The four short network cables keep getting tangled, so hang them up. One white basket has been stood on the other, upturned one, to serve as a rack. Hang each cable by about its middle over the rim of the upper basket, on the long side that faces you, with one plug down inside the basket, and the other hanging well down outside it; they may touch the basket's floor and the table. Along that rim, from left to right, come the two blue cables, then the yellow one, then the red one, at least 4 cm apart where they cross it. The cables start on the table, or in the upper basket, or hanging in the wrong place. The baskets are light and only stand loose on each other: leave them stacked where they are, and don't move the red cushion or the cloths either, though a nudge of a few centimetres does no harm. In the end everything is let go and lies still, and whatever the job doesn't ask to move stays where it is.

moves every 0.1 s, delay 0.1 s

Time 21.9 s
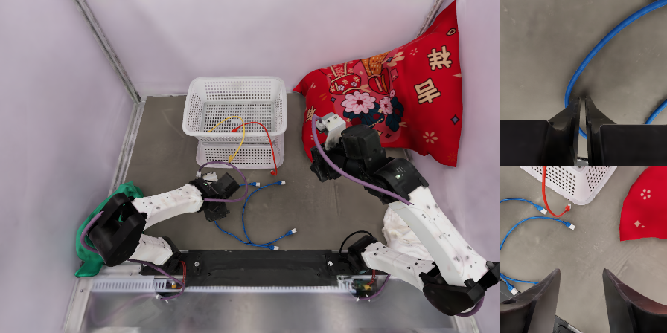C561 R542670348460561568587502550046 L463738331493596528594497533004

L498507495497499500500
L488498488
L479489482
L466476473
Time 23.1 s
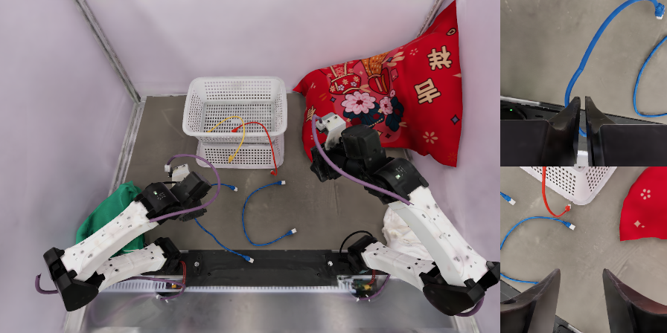C561 R542670348460561568587502550046 L452701327500586552594482529004

L481415521532492506497
L481414526531492508497
L480414531530492511496
L479422540524492520496
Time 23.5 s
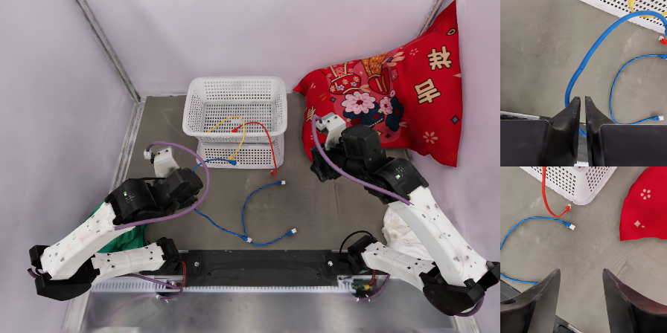C561 R542670348460561568587502550046 L450673334499567574593475525004

L479428546519494528496
L480443543512495532496
L479455538507496532496
L482472522504498524496
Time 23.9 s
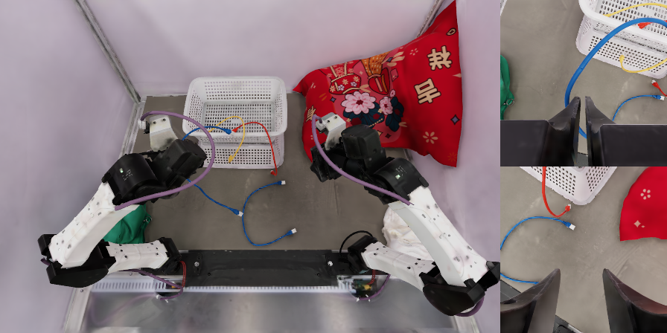C561 R542670348460561568587502550046 L448655349479554581596496527004

L483482509503499516496
L484488501503499509496
L487491499504498506496
L489491500504498504496
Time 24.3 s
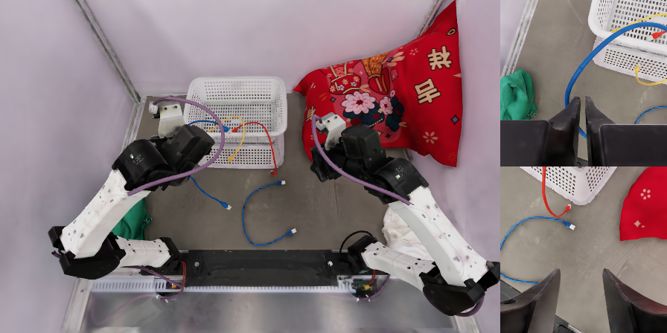C561 R542670348460561568587502550046 L446653350476553581597505526004

L490492500504497503496
L492493500503498502496
L494494499503498500496
L496496499
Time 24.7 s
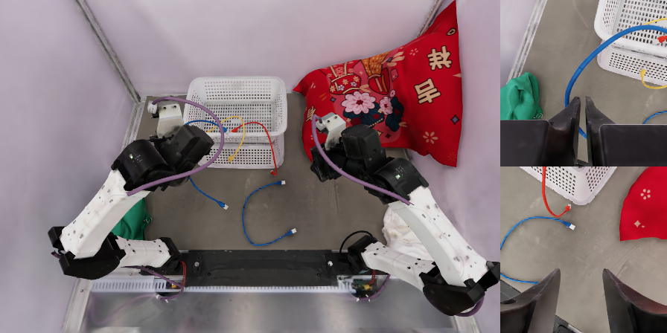C561 R542670348460561568587502550046 L444652351473550582596507527004

L498498500
hold
L502501501
L503501501
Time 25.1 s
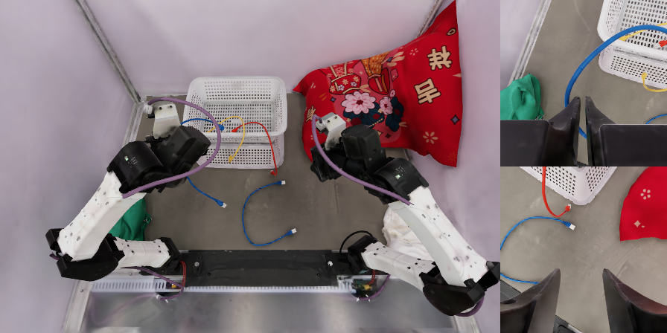C561 R542670348460561568587502550046 L443651350473549583596506528004

L503501501
L502501501
L502502501
L502502501
L502502501
L502502500
hold
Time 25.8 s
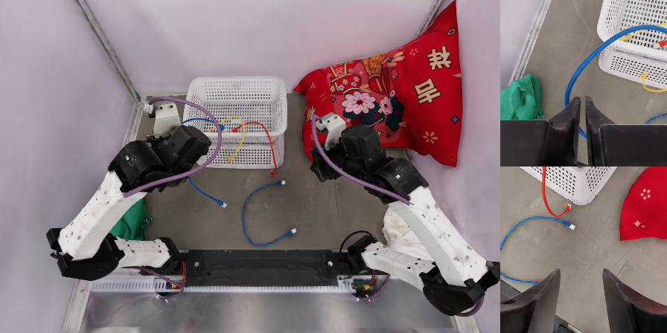C561 R542670348460561568587502550046 L443651351472549583596506528004

hold
hold
hold
hold
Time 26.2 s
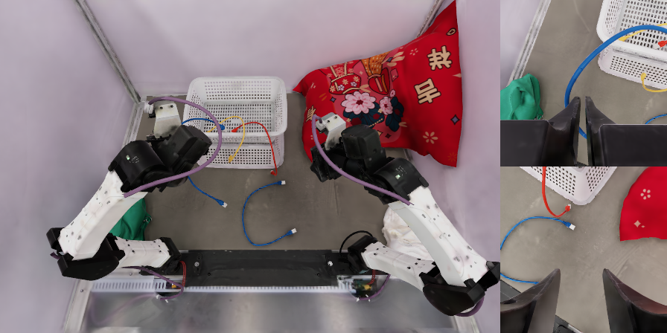C561 R542670348460561568587502550046 L443651351472549583596506529004

hold
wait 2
L495502514498502503496
L490503528496503506496
L487507547494504509496
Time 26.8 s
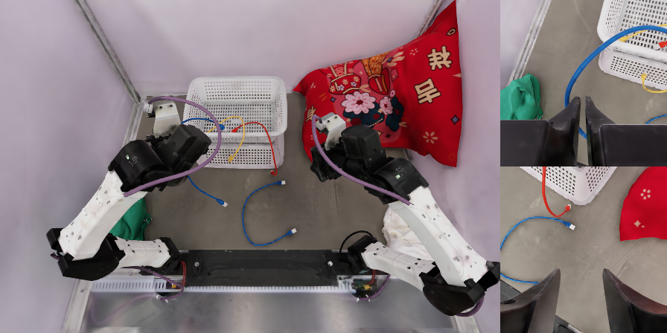C561 R542670348460561568587502550046 L441651353469550581595507531005

L491510559492508511496
L506519563489509509496
L518527562486510508496
L528535555484508506496
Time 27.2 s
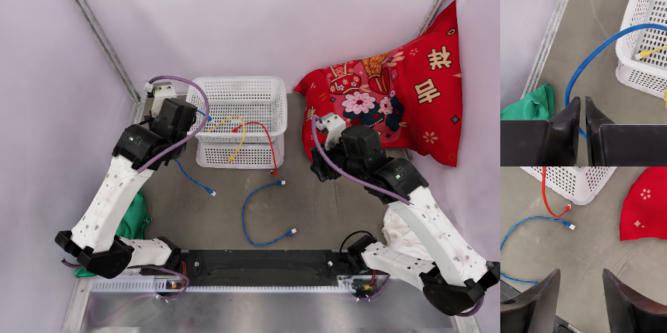C561 R542670348460561568587502550046 L436658368463556574593522531005

L530534548484504503496
L528534540484501502496
L524537534482498503496
L517536523483497502496
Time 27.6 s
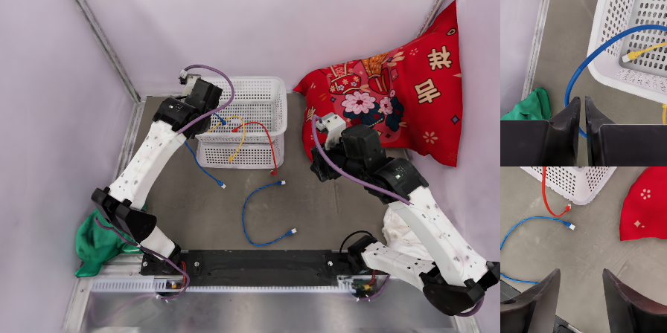C561 R542670348460561568587502550046 L446672384459567562591534523005

L512531516486497501496
L507524510491498500496
L506518509495498499496
L504511506498499498496
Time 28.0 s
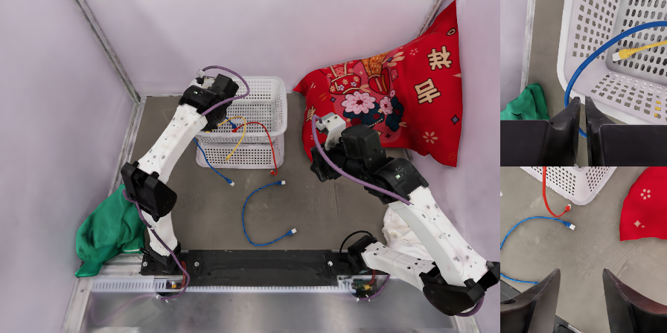C561 R542670348460561568587502550046 L448680388456571554590539522005

L503506504
L502501502500500497514
L501499502500500497512
L501500502500500497511
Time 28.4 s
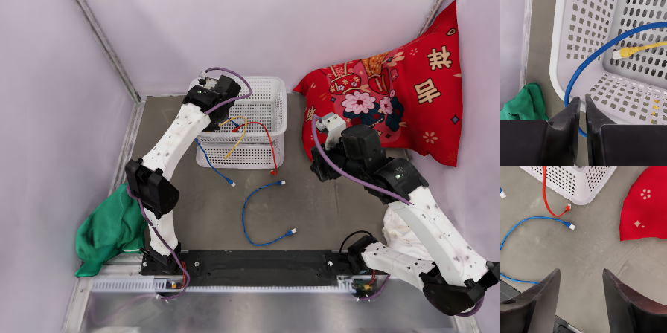C561 R542670348460561568587502550046 L448681389455572553589539522016

L502500502500500497500
L502500502
L502499502
L506486496504500498508
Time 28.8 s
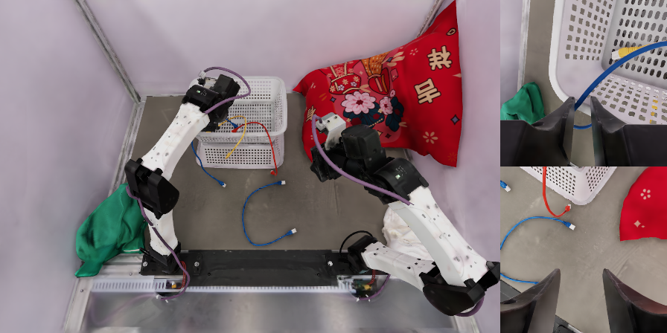C561 R542670348460561568587502550046 L449681389457573553590537522016

L510474490507500498508
L518474474509501495513
L523477459509502492508
L526499442508503489509
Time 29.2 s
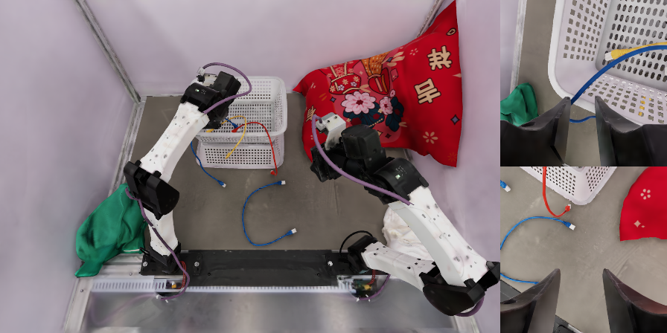C561 R542670348460561568587502550046 L454677386462572558592530523030

L525518433506503485500
L527539430505502482506
L535548434505503478500
L542552436506503475505
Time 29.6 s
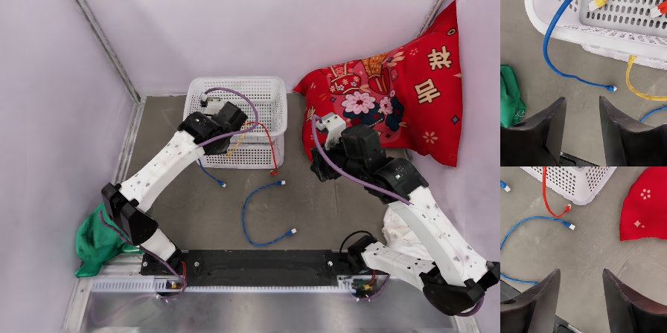C561 R542670348460561568587502550046 L463687360476575562597516518037

L544553436506503473500
L544552436506502472505
L544552436505502472500
L542551439505501473505
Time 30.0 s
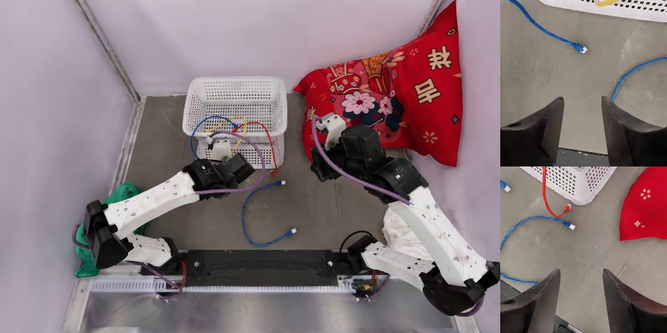C561 R542670348460561568587502550046 L475704339498576565599493510042

L539549441504500474500
L531540453504498477500
L524530466504497481500
L514514485505495486500
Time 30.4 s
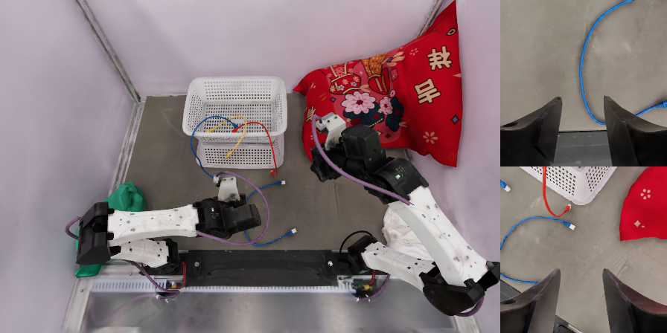C561 R542670348460561568587502550046 L485716322514576564597477506044

L507505497506495491500
L500502504506496496500
L496503504506498499500
L493504503505499502500
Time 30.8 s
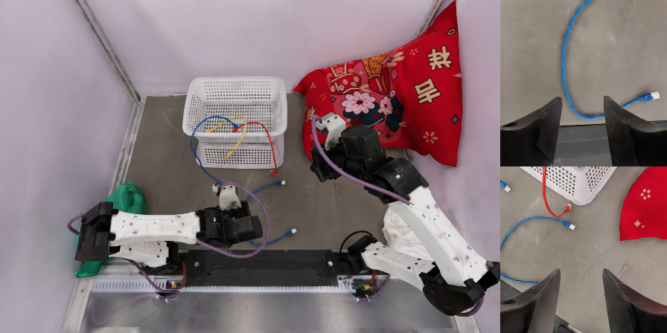C561 R542670348460561568587502550046 L489716321518574565594467511044

L492505503505499503500
L493503502504500503500
L495502502503500502500
L497501501
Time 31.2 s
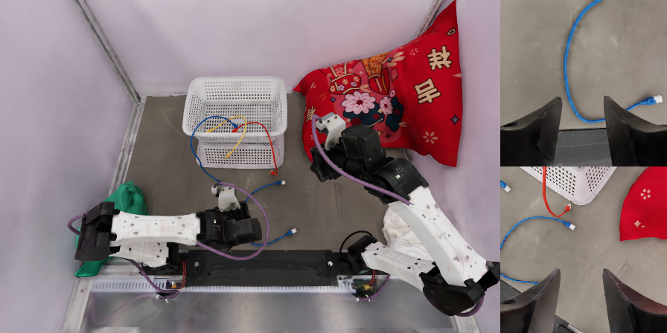C561 R542670348460561568587502550046 L487717322517572568594469510044

hold
hold
hold
hold
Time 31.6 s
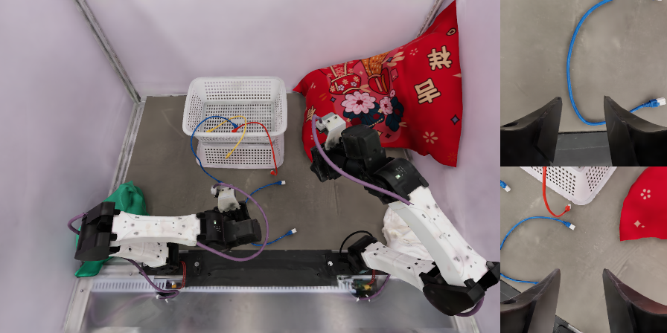C561 R542670348460561568587502550046 L487718323516571569595469510044

L500510504497501504500
L500520509494502508500
L500535515489504513500
L500547517485505518500
L502547513484507517500
L505541508484508514500
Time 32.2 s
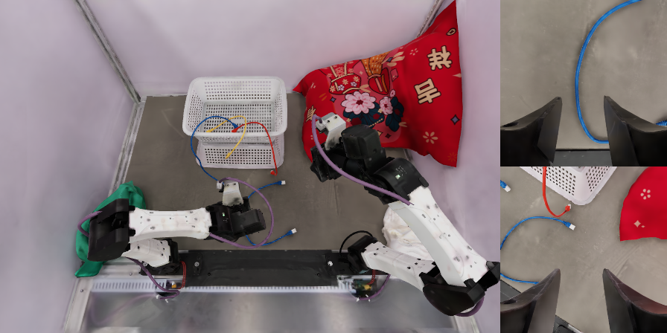C561 R542670348460561568587502550046 L484729328503578563598485513044

L509526503487507508500
L511516501490505504500
L513508499493504501500
L513505500494503499500
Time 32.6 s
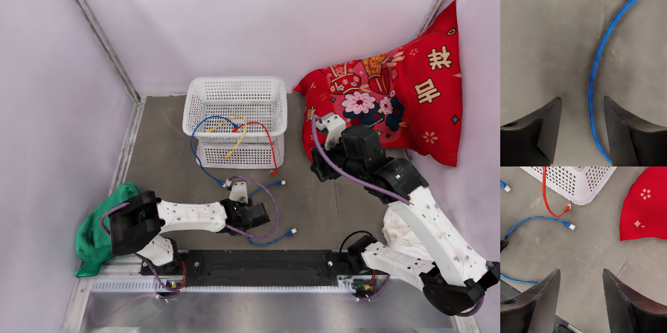C561 R542670348460561568587502550046 L483737329498583556599497509044

L511504500494502499500
L510504500494502500500
L510504500495501500500
L510505500495501500500
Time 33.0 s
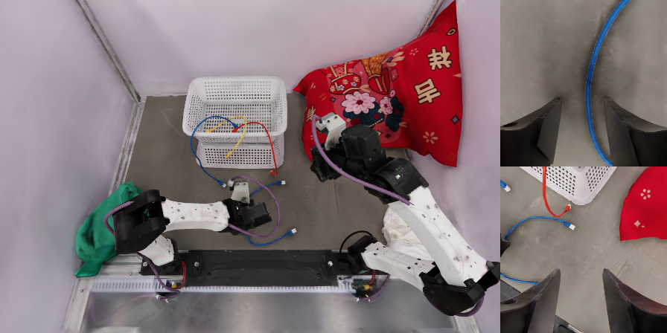C561 R542670348460561568587502550046 L484738329497583555600498508044

L508506500495501500493
L507508499495501500493
L505508498495501500460
L503507498494501501462
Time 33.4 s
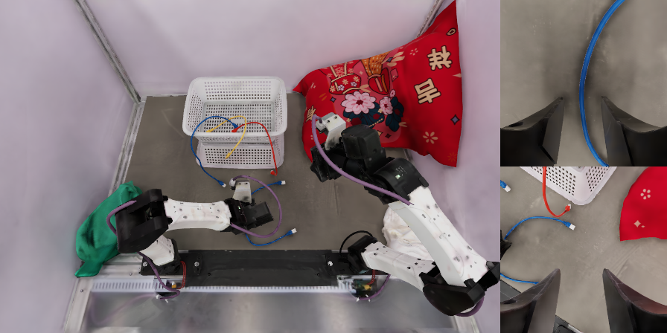C561 R542670348460561568587502550046 L486738330499583556600495508015

L501507497494501502474
L500508496494501502500
L500507496494501502500
L499507496494500502500
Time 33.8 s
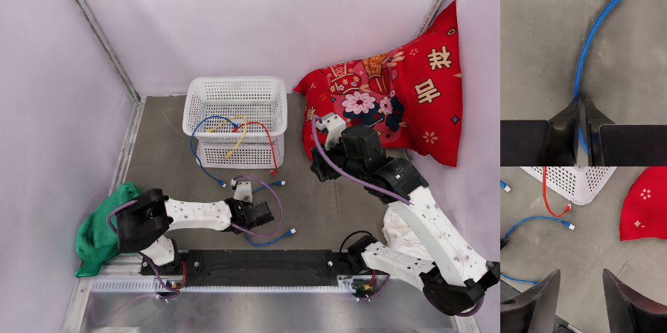C561 R542670348460561568587502550046 L486738330499583556600496508004

L489499490494500502497
L479490485494500502497
L466478478495500501497
L455466473497500500497
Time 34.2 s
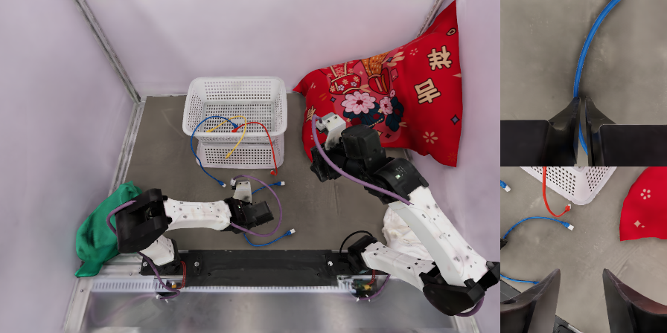C561 R542670348460561568587502550046 L483736328499585553600496508004

L457453475501500498497
L462448478504500497497
L472440485510500495497
L480428494516499492497
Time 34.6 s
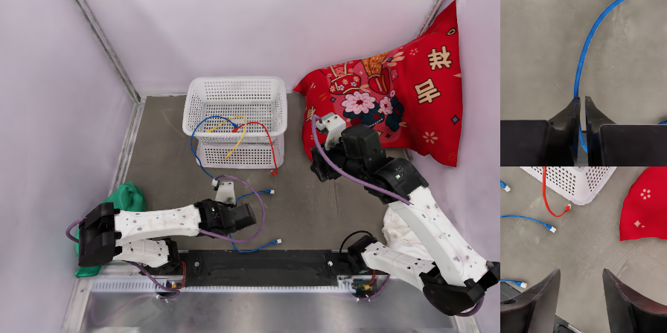C561 R542670348460561568587502550046 L473719320506583556599489505004

L491413503522498488497
L495404509526497484497
L493403511527496484497
L491404513528496485497
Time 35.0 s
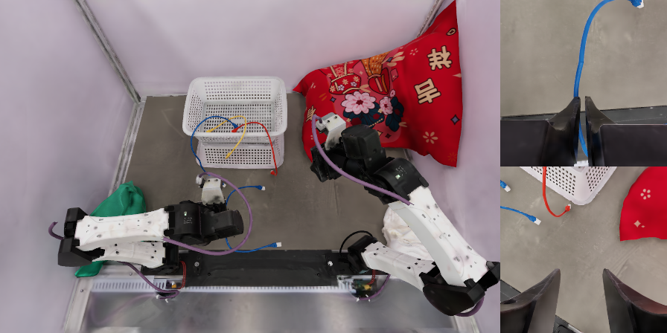C561 R542670348460561568587502550046 L475696320520570569597474499004

L490404520527496489497
L491404527525497493497
L491412543520499507496
L493420554515501520497
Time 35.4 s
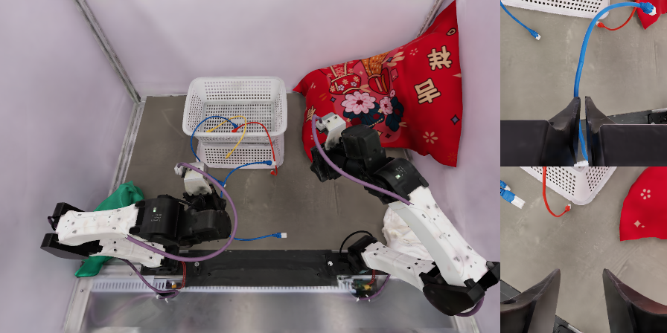C561 R542670348460561568587502550046 L477668325528553581592463493004

L493437563508503534497
L500452561500507541497
L503471547495510539497
L500482534493511535497
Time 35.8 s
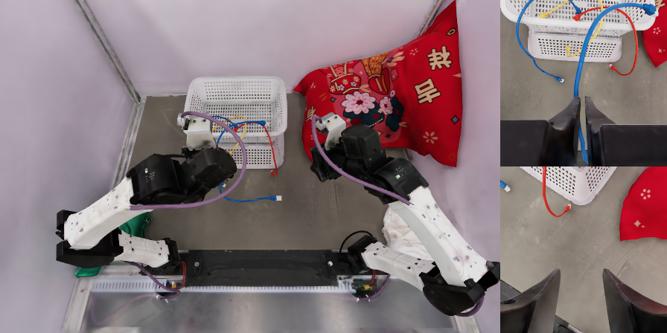C561 R542670348460561568587502550046 L476650348506554584600493497004

L494490513494511523497
L489488501497508512497
L489492495499505505497
L492493495500503502496
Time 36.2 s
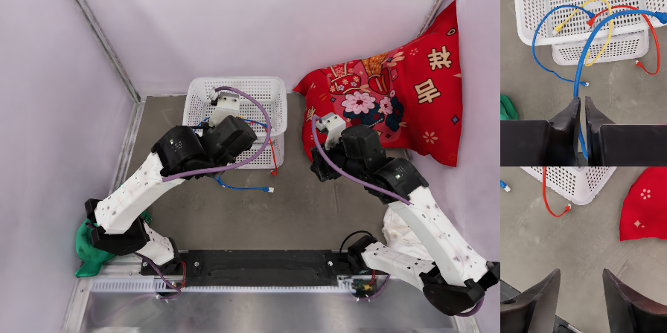C561 R542670348460561568587502550046 L475650351501559580599513489004

L494492497
L495491497
L497491498501501497497
L497492498501500496497
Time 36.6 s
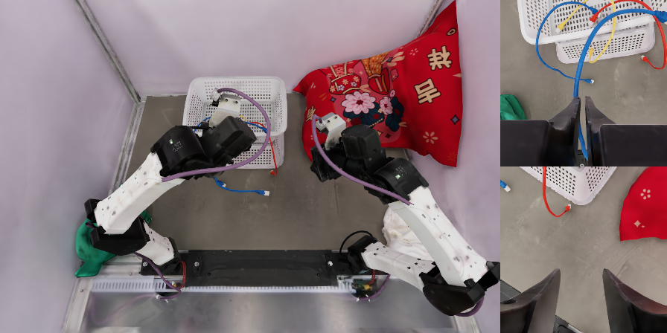C561 R542670348460561568587502550046 L475650351501560580598515487004

L497494499501500497497
L498497500
hold
L502502501
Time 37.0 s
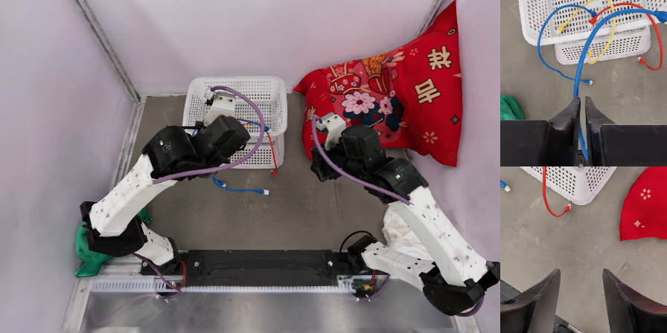C561 R542670348460561568587502550046 L474647350503559581598512487004

L502502501
L502502501
L502502501
L502502501
L502502501
L502502501
L502502501
L499505514
L495508527
L491516546501500502496
L491521557501502503496
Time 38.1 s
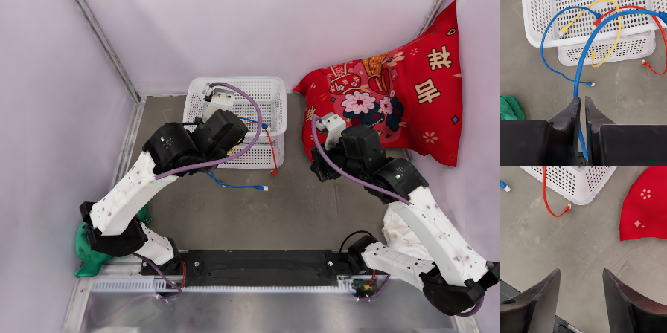C561 R542670348460561568587502550046 L470651357498560580599515491004

L497525556500503504496
L505527552499504504496
L512534546498505506497
L514544544495504509497
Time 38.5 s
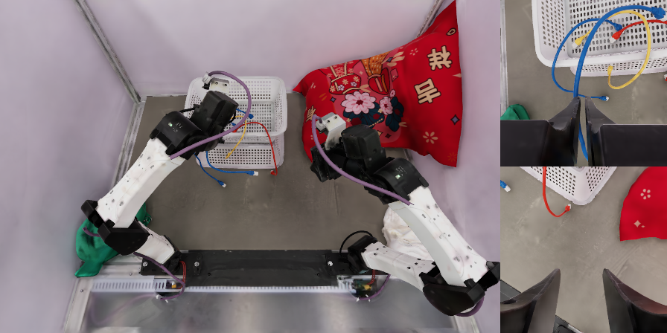C561 R542670348460561568587502550046 L467662374492563577597522492004

L511546541494503510496
L509542539495501510496
L507534532497501507496
L505528525498501505496
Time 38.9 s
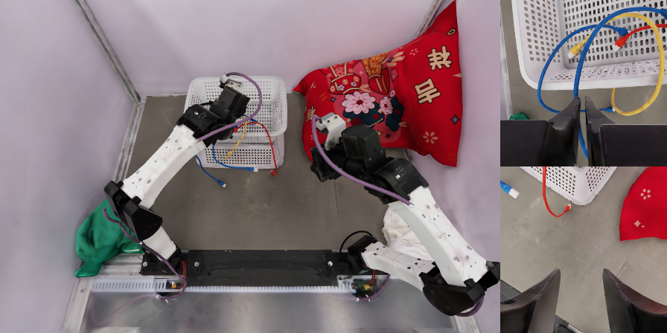C561 R542670348460561568587502550046 L468674384486567573595531491004

L503523520500501503496
L502521518
L503516513
L503511509
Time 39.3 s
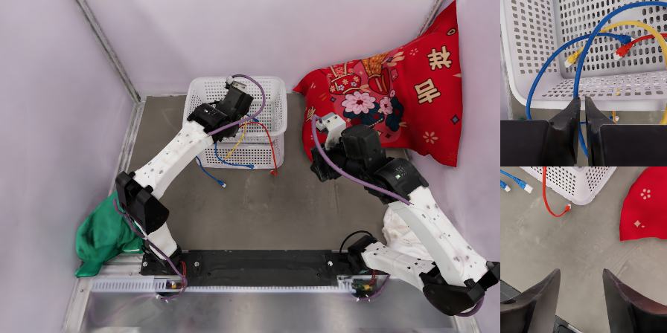C561 R542670348460561568587502550046 L468680388483567572594533491004

L504506505500502499514
L503504503500502499513
L502505502500501500511
L502505502
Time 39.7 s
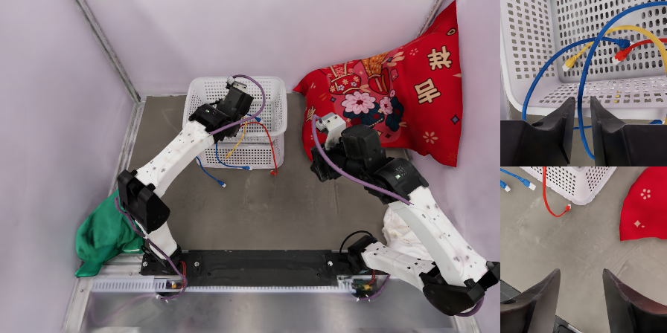C561 R542670348460561568587502550046 L469680389484567573594533490016

L501505501
L501504500
L502491493499500500507
L504478486500500500507
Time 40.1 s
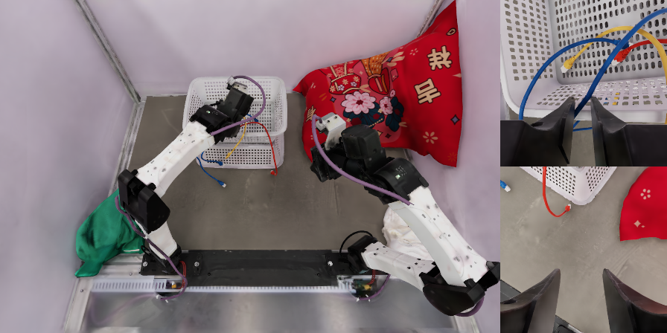C561 R542670348460561568587502550046 L469681390484567573594533490018

L496467474500499498512
L487459464501498496507
L466468454502495493514
L447472447504492489509
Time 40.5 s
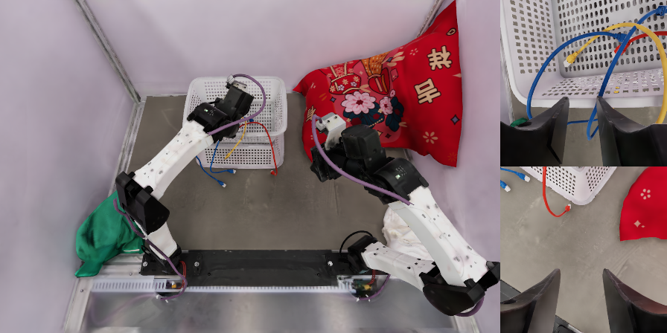C561 R542670348460561568587502550046 L467675384485568572594532489031

L431482442505490485513
L425490445505489483508
L426496450505489482512
L432499453506491481508
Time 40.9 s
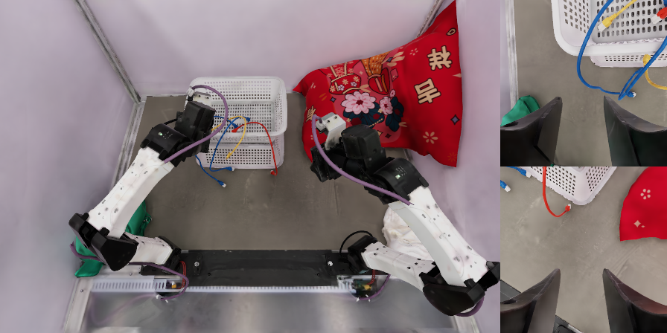C561 R542670348460561568587502550046 L440672364485566574598518504049

L440500457506493482511
L445500459505496483507
L461500468504500486507
L474501476503504489500
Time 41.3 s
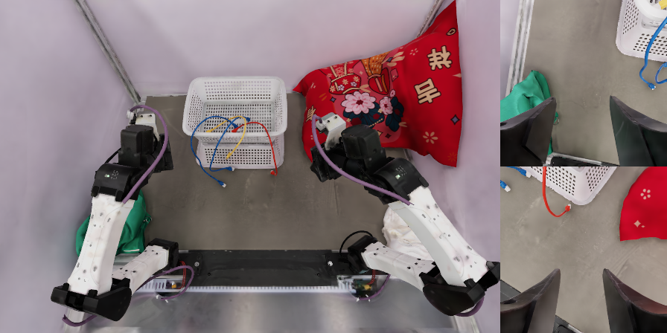C561 R542670348460561568587502550046 L419671352482563575598503521058

L496503488501509493500
L507502496500510495500
L513502500499510497500
L511501501499507498500
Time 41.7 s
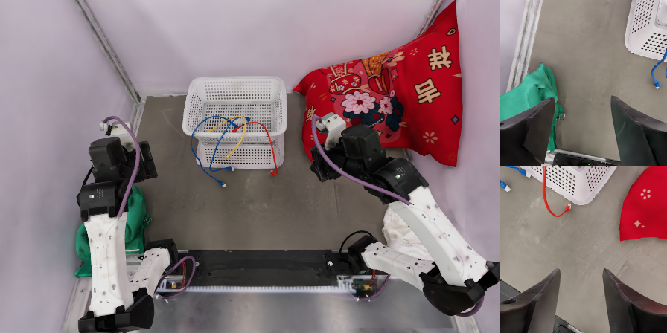C561 R542670348460561568587502550046 L416671349487562577598498518059

L509501500499505498500
L507501500500504499500
L505500499500503499500
L504500499
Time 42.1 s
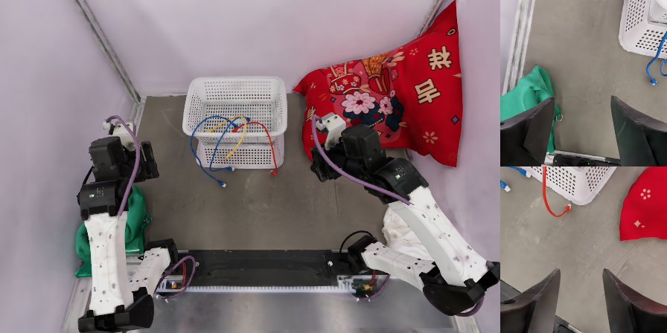C561 R542670348460561568587502550046 L417671349491563577599497515059

L502501499
hold
hold
hold
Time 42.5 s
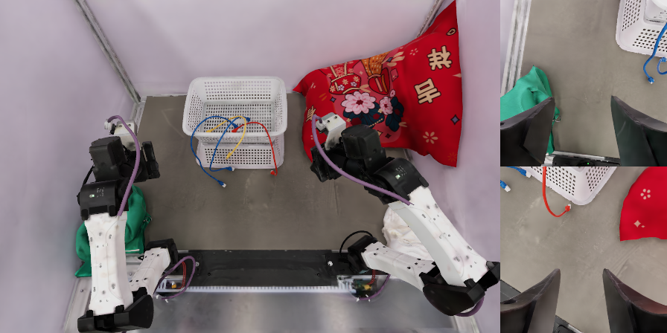C561 R542670348460561568587502550046 L418671349492563578599496514059

hold
hold
hold
hold
